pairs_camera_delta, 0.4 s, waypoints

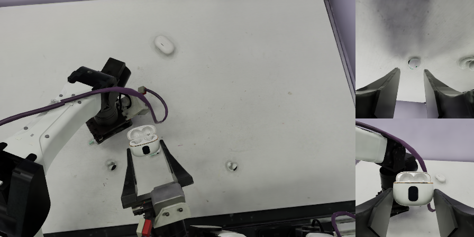R -56 57 498, -27 -96 9, 96 -26 14, 54. L -215 44 758, -13 36 92, 56 80 -24, 33. Camera 771, 0 -27 -96

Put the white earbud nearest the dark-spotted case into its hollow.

R: position x=+0 y=+1 z=+2 rotation rx=-0.2 ry=+0.3 rz=+0.2 grip=-41 | L: position x=-2 y=+7 z=+13 rotation rx=-1.3 ry=-2.7 rz=+0.2 grip=+1
